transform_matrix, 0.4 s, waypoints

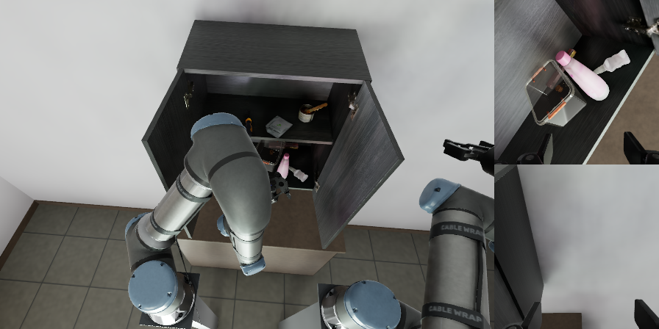R 376 -505 656, 84 -1 -54, 0 -100 2, 88. L 473 -28 232, 73 -19 -65, -63 -56 -54, 70. Camera -104 45 1180, 57 2 -82, 7 -100 2
right matrix: 0.542 0.001 0.840 0.376 0.018 -1.000 -0.010 -0.505 0.840 0.020 -0.542 0.656; gripper: 0.088
left matrix: 0.259 -0.632 0.731 0.473 -0.807 -0.557 -0.195 -0.028 0.530 -0.540 -0.654 0.232; gripper: 0.070

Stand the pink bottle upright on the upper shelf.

left matrix: 0.365 -0.257 0.895 0.555 -0.212 -0.959 -0.189 -0.092 0.907 -0.121 -0.404 0.133
